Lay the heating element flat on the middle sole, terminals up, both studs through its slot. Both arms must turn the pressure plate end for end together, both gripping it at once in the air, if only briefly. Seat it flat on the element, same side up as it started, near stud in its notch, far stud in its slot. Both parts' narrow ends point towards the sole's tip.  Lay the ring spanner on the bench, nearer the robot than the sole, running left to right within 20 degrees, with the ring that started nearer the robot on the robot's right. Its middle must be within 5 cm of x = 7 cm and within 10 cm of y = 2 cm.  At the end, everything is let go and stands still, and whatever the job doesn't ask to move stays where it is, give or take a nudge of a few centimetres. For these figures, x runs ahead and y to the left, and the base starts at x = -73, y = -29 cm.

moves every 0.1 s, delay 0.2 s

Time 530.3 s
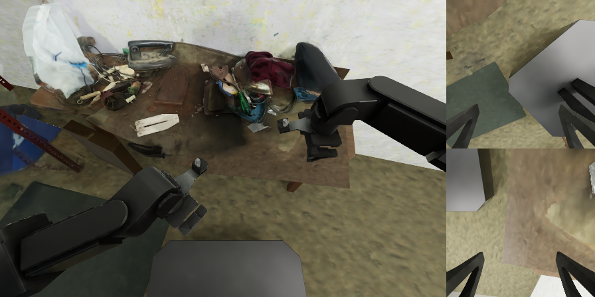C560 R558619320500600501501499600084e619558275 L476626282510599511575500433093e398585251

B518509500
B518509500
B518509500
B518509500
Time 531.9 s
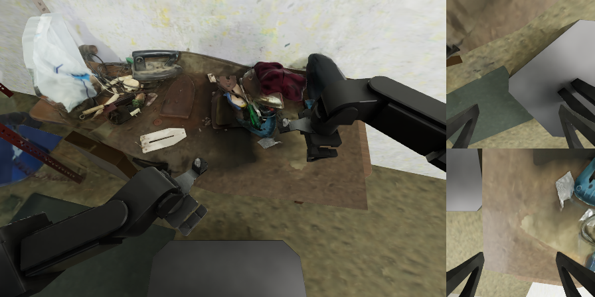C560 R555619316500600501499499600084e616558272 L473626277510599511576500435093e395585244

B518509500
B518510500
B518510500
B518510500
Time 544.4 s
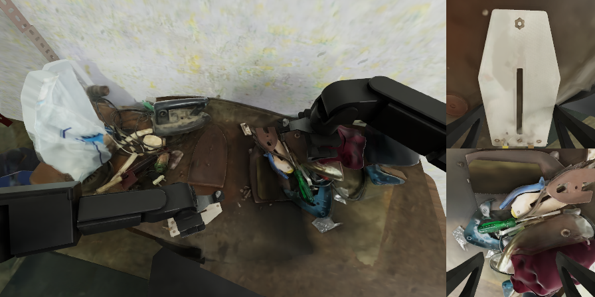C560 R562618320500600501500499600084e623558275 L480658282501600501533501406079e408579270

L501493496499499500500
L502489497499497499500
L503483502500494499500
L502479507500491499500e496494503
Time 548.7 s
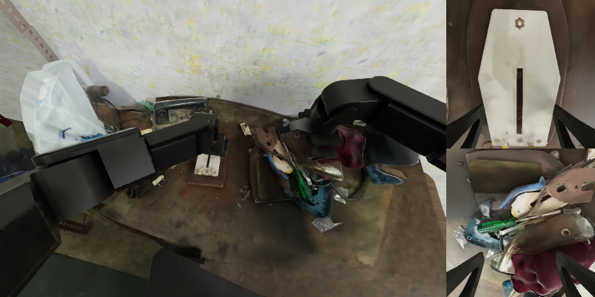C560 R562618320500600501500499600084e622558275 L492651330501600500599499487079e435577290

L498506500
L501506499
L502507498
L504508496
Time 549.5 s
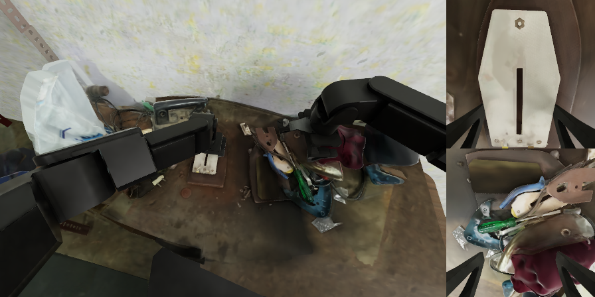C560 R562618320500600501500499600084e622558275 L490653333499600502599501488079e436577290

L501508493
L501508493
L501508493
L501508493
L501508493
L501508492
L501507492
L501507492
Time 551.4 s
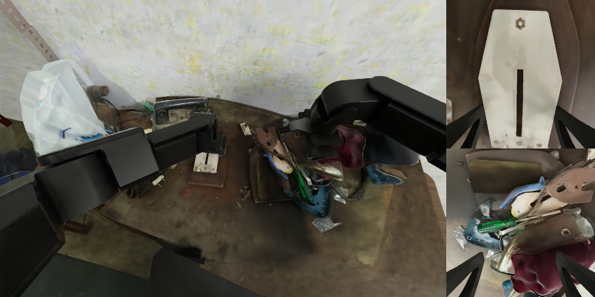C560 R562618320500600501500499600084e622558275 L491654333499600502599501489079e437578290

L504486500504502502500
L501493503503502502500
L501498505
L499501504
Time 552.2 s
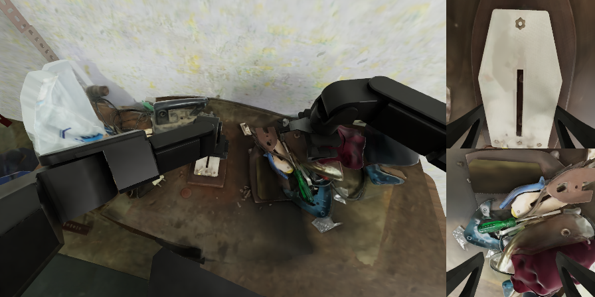C560 R562618320500600501500499600084e622558275 L492653331496600503599505488079e437578290

L501497502
L501497502
L500497503
L500497503
L500497502
L501498502
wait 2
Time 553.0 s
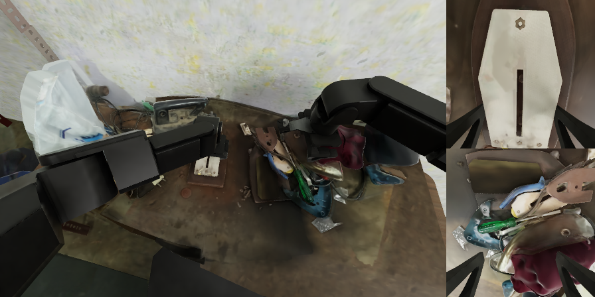C560 R562618320500600501500499600084e622558275 L492653331496600504599505488079e437578290

hold
L500501501
L500502501499499501500
L500504502
L501505503
L504504502
L504504501
L504506500
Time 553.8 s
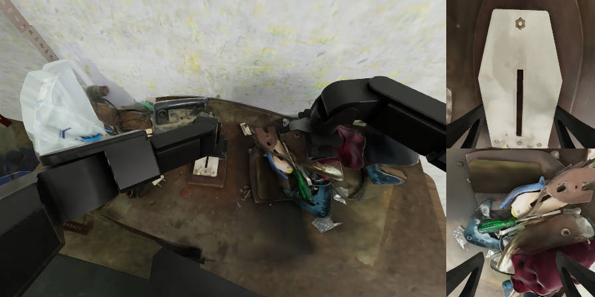C560 R562618320500600501500499600084e622558275 L491654331495600503599506489079e437578290

L503507499
L502508499
L500508499
L499507497
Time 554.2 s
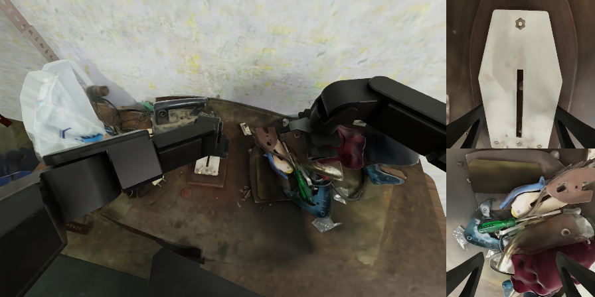C560 R562618320500600501500499600084e623558275 L492654332495600504599505488079e438578290

L499506496
L500506496
L500506496
L499506496
L500504496
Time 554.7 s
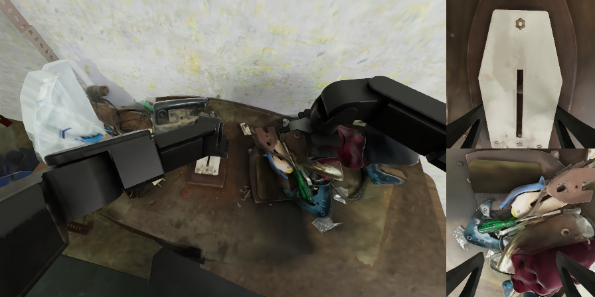C560 R562618320500600501500499600084e622558275 L492655333495600505599506488079e439578290

L499505496
L500504497
L500504497
L499504497
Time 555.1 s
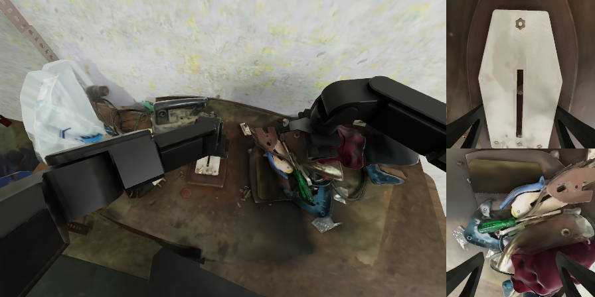C560 R562618320500600501500499600084e623558275 L492655333495600504599505488079e439578290

L499504497
L500504497
L499504497
L500503497
L499503497
L500504497
L500503497
L500503497
L500501497
L500499497
L501496497
L501492498
L500487499
L501482502
L500483504503502500500
L498487507504501501500
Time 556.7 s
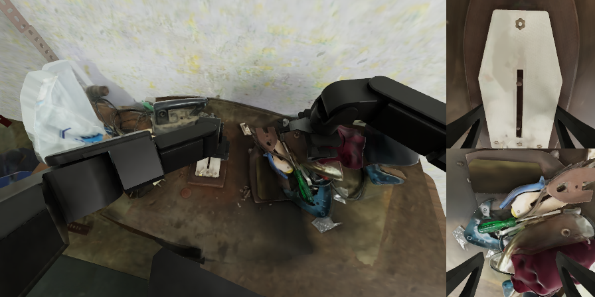C560 R562618320500600501500499600084e622558275 L493654330495600501599505490079e439578290

L497493507503501501500
L496497508503501500500
L496498509503501500500
L496497508
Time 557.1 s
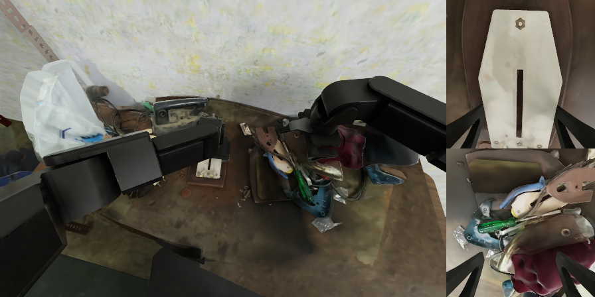C560 R562618320500600501500499600084e622558275 L493653329495600502599505489079e438578290

L496496506
L497496505
L498495505
L498495505
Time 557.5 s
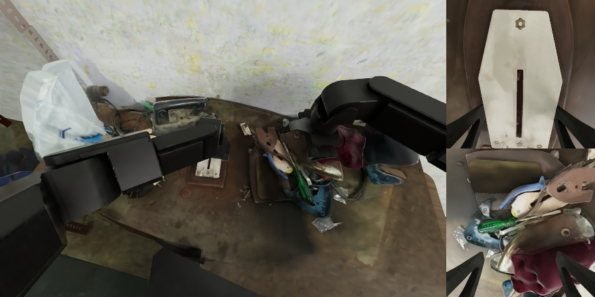C560 R562618320500600501500499600084e622558275 L493654330495600503599505489079e438578290

L498495506
L497496506
L497496505
L498497504
L500498503
L501498502
L501498502
L501498502
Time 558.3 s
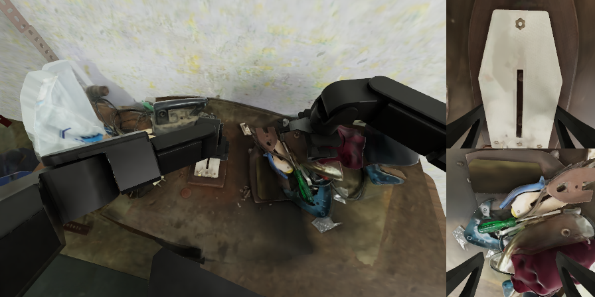C560 R562618320500600501500499600084e622558275 L492654330494600503599506489079e438578290

L500499502
L500499502
hold
hold
hold
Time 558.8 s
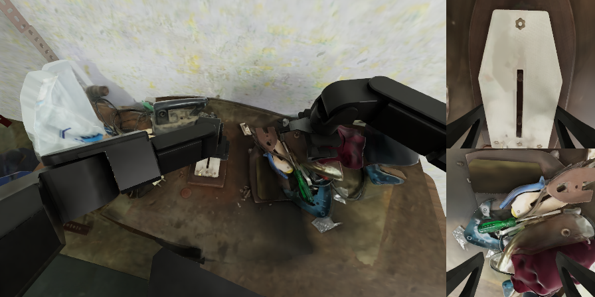C560 R562618320500600501500499600084e622558275 L492653330495600504599506489079e438578290

L500500502
L500501503
L500502503
L501504502
L501506501
L501507500
L501507499
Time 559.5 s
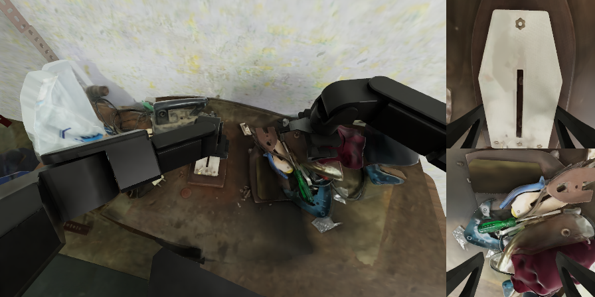C560 R562618320500600501500499600084e622558275 L492653331494600504599506488079e438578290

L503508498
L504509497
L505510495
L504509494
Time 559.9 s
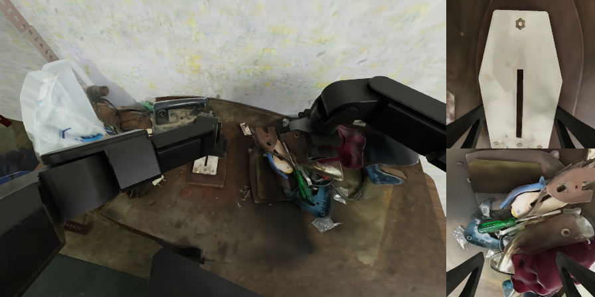C560 R562618320500600501500499600084e622558275 L491654333494600506599507488079e438578290

L504508494
L504508494
L504508494
L504507494
L504507494
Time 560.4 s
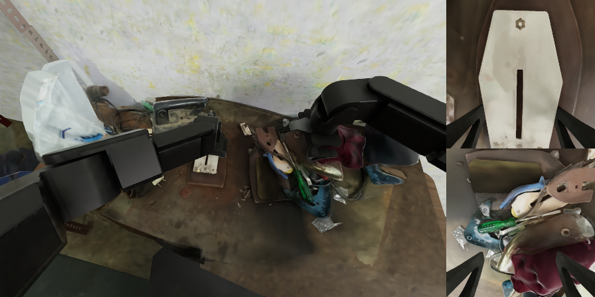C560 R562618320500600501500499600084e622558275 L491654334494600506599507488079e438578290

L503506494
L503506494
L503506494
L503505494
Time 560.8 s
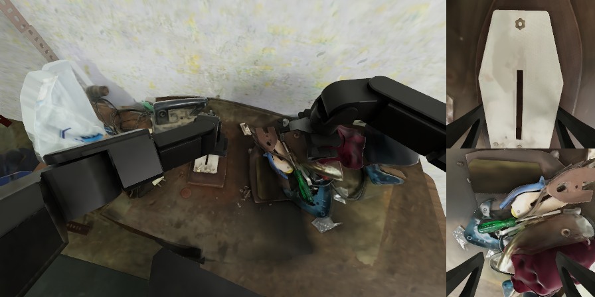C560 R562618320500600501500499600084e622558275 L491655334494600506599506489079e439578290

L503504494
L503504494
L503504494
L502503495
L502503495
L502503495
L502503495
L502503496
L502503495
L502503495
L502503496
L502503495
L501503495
L502503495
L502503495
L503503495499500498500
L504503494
L503503494500500498500
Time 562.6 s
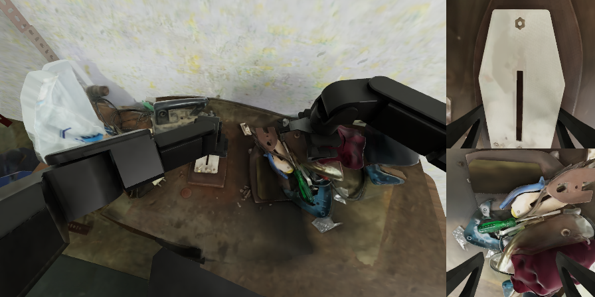C560 R562618320500600501500499600084e622558275 L491655334495600505599506489078e439578290

L503502494
L502503494499501498500
L502503494
L501502494500500498500
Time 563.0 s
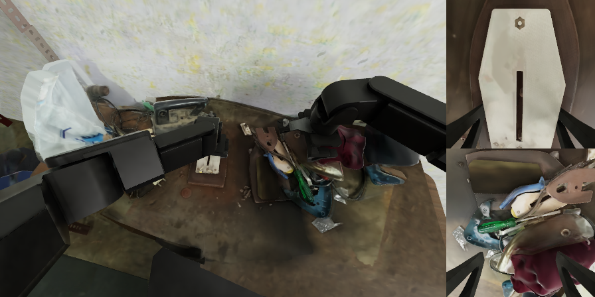C560 R562618320500600501500499600084e622558275 L492655333497600506599504490078e439579289

L500502495500501498500
L499502495
L498501496
L498501497
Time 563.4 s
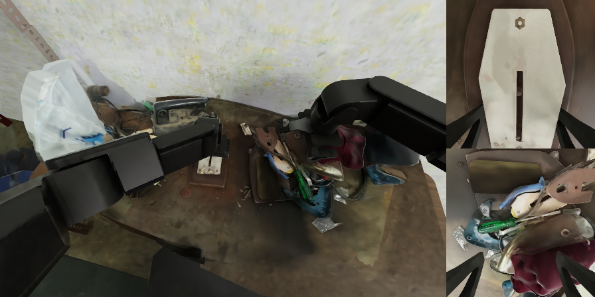C560 R562618320500600501500499600084e622558275 L494656333499600506599501489078e439580289

L498501497
L499501497
L498501498
hold
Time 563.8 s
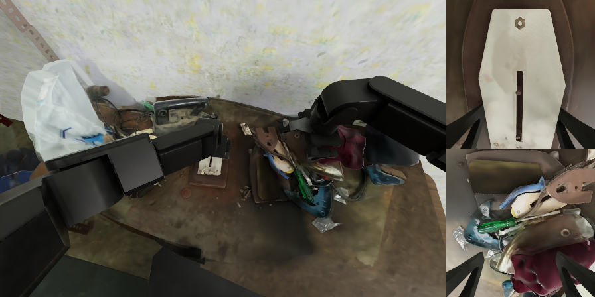C560 R562618320500600501500499600084e623558275 L494656332500600506599501489078e439580289

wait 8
L498500501
L497500501
L498500501
L498499502
L499499502500499500515
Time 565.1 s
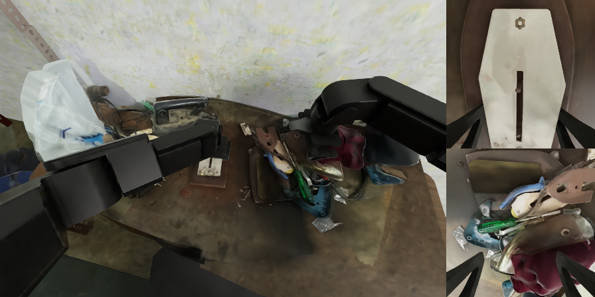C560 R562618320500600501500499600084e622558275 L494656331500600505599500488078e438580288

L499499502500499500515
L501499502501500500510
L504499502
L505499501
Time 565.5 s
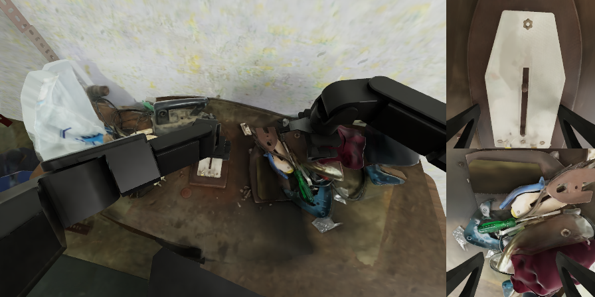C560 R562618320500600501500499600084e622558275 L493656331500600505599501489091e437580288

L505499501
L505500501
L505500501
L505499501
L505499501
L505499501
L505499501
L505499501
L505500501
L505499501
L505499501
L505499501
L505500501
L505499501
R499503504500496500500 L504496501
R497505508499491500500 L504493501
R495508515499487500500e488486524 L503485501
R490507522499484501500e482483532 L502477503
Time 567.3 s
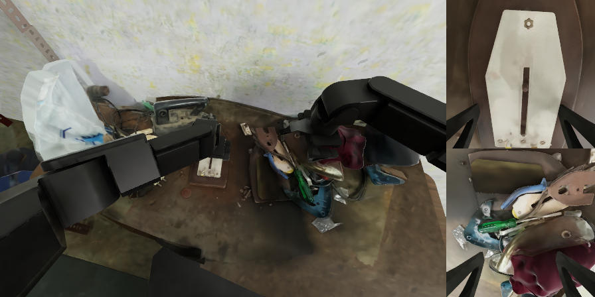C560 R562619319499600500496500600084e622557276 L493656331500600504599501488092e437580288

R494505525499483498500 L502469507503500497500
R492509524499484499500 L503465508505499496500
R491511521498483500500 L506466510508496492495
R490508523498484501500 L510470509510495488495
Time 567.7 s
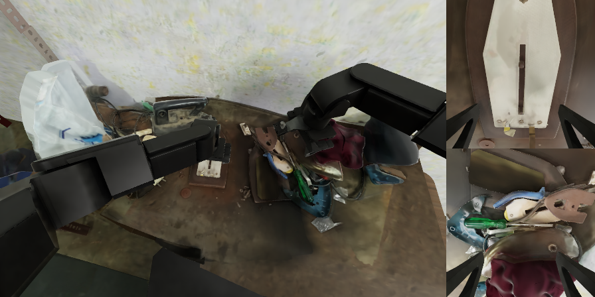C560 R559621325498600498474502597084e617553284 L493652326500600501599500488092e434579288

R489505526499485502500e472501520 L510477503509493485490
R486503526498485503500e473490524 L509486492507492483490
R488501524499482501500 L509487492507491483490
R486503520499481501500 L509483496508490482490
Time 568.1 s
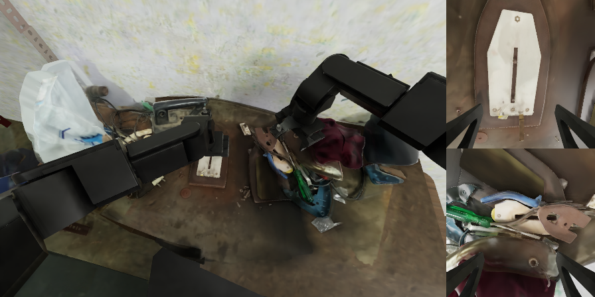C560 R556628332498600494449505586084e606556291 L494643327513599511599488494084e428580284

R494505520499479497500 L509482498509491482490
R496507519498481497500e462462528 L507483496509491483490
R497508521500481497500 L506484496509490483490
R498508522500481497500 L506484497509490483490
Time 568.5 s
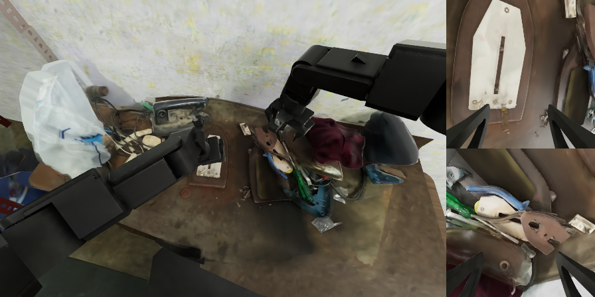C560 R550630340495599488425504566084e594541304 L498640321535591524593462505065e422590266

R497508521499482498500 L505484497508490483490
R497507523500482498500 L505484498508490483490
R497506524500483498500 L506484498508490483490
R497505525500483498500 L506484497508490483490
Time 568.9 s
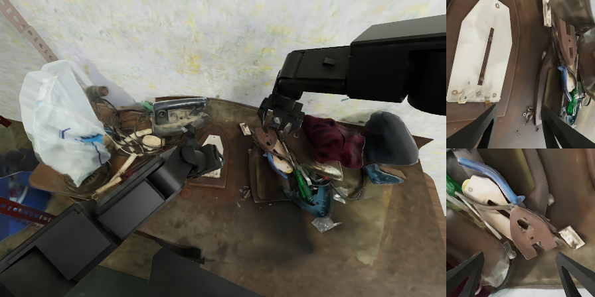C560 R547634347498599485409505541084e579535311 L500637317551577537580441511049e420597249

R497508523501484499500 L509484497508489483493e516514457
R499512518501486499500e481518498 L509484497508489483500e519513458
R504520509500488498500e489525495 L509485497508489482500
R499531497498491502500 L505486498507490483500
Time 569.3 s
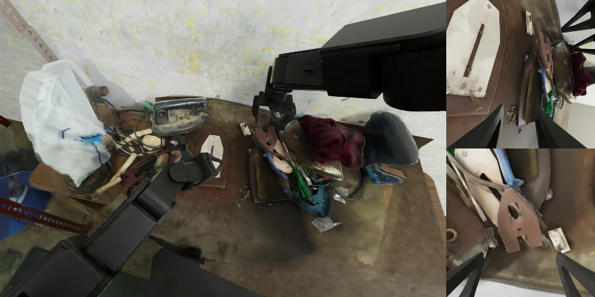C560 R545636355503599484401505515084e568537312 L502633313562560551563424513036e422601232

R498531495499489501500 L504488498507490484500
R500525498500491500500 L503491499506490486500
R503516501500495499500 L501498500502492491500
R504507502 L501496501504492490500
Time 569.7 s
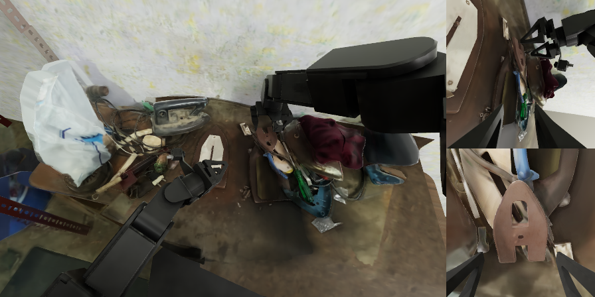C560 R545647354503598483400503498084e564546310 L505627309567537564541409510036e426603218

R502501503e503506498 L503489501507490485500
R499499503e505505498 L502498500502493491500
R493501499500502503500 L501502499501494493500
L500493504505492490500
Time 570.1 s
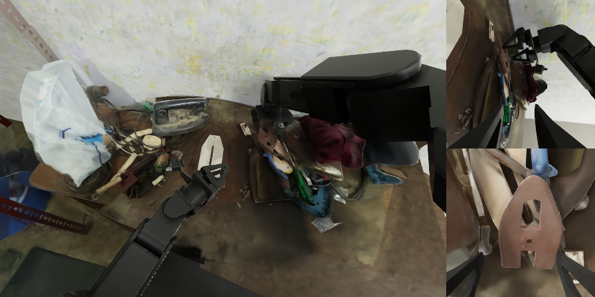C560 R546650355506598483400505493084e562549309 L506625306566522571525403507036e430604210

L502496500503492490500
L501501501501495494500
L499499504502495495500
L499495505504493493500
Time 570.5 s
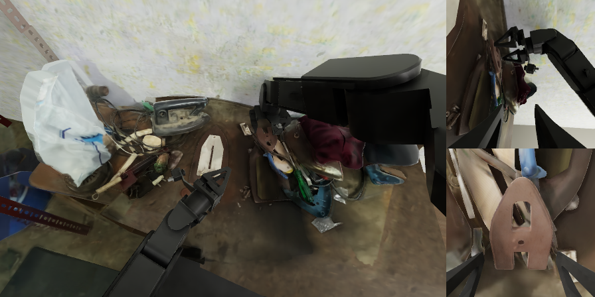C560 R545650355505598483400504494084e563550309 L508623304564511576513401504036e434604205

L502496501503493491500
L502499500502494492500
L499501504501495496500
L498501507500497499500e512502498
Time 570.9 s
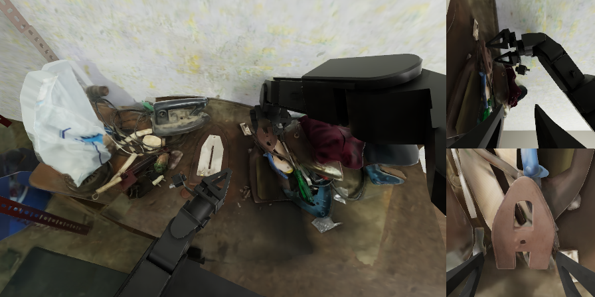C560 R545650355505598483400504494084e563550309 L508621303561502579504400500036e436604202

L498499508
L498498508500497499500
L499499506
L498498506
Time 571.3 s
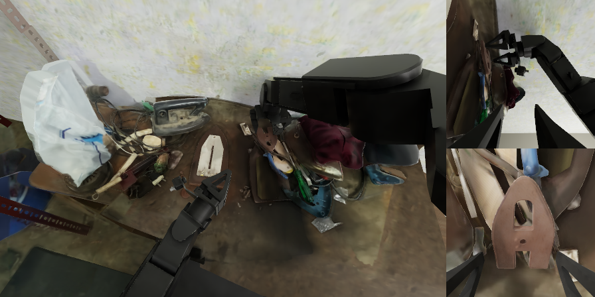C560 R545650355505598483400504495084e563550309 L508622302559500581501400500036e439604201

L499499505
L499499503
L500499503
L500499502
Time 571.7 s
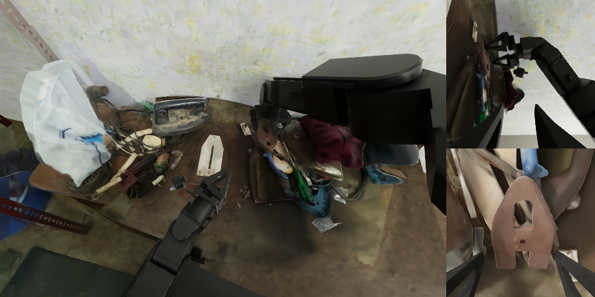C560 R545650355505598483400504494084e563550309 L508622303558499582500400499036e440604200

L500499502
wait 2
R499502500
R498503499501500500500
R498505499
R497508497501500501500
R498509497
R499509496
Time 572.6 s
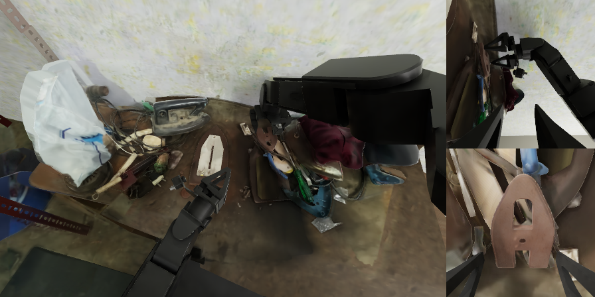C560 R545650355505599485400504495084e563550309 L508621303557499582500400499036e440604200

R500507497
R500505499
R500504500
R500504500
